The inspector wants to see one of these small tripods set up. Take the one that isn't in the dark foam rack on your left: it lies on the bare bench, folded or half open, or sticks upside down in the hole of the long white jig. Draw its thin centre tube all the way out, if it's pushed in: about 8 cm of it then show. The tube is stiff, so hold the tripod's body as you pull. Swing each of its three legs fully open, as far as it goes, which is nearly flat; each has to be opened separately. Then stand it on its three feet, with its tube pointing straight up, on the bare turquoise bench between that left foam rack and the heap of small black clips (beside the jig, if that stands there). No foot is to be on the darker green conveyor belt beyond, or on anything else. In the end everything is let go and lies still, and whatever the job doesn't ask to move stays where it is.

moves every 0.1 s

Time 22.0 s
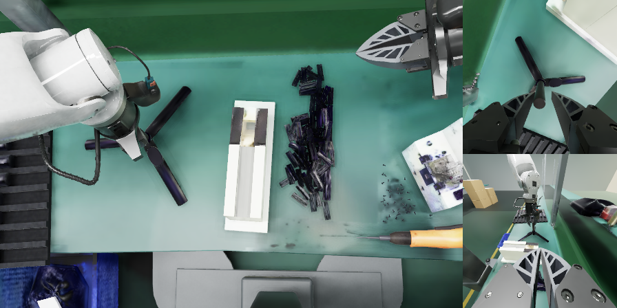C577 R532646315410543501501500600000e619596244 L443688301499600499549499413040e401569263

L501443506
L500463507e501472489
L499484502e505482497
L499493503
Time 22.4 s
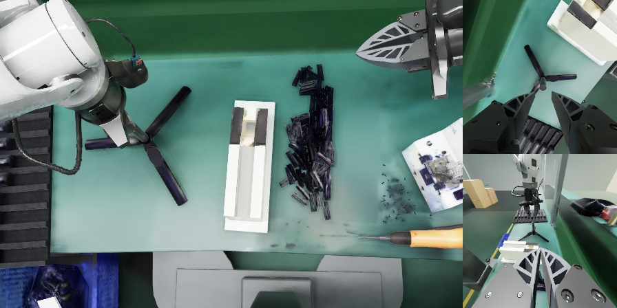C577 R532646315410543501501500600000e619596244 L444675303500600501549501413040e400560258

hold
hold
hold
hold
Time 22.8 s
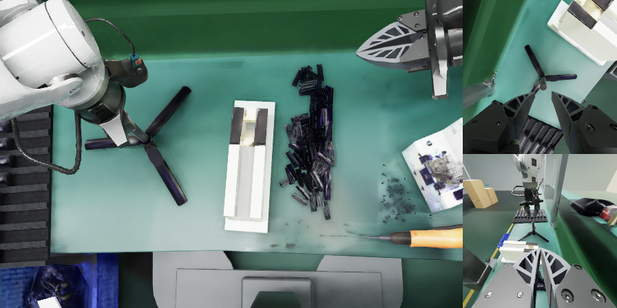C577 R532646315410543501501500600000e619596244 L444675303500600501549501413040e400560258

hold
hold
hold
hold
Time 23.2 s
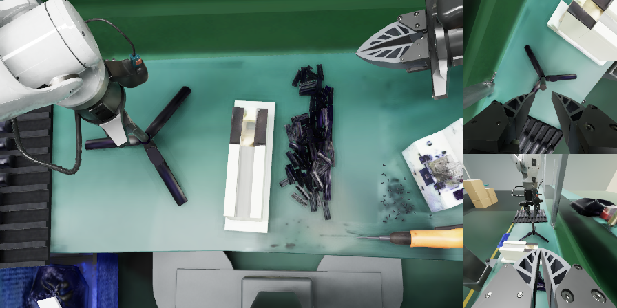C577 R532646315410543501501500600000e619596244 L444675303500600501549501413040e400560258

hold
hold
hold
hold
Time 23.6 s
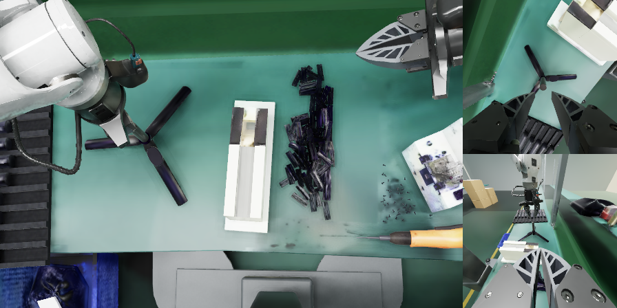C577 R532646315410543501501500600000e619596244 L444675303500600501549501413040e400560258

done
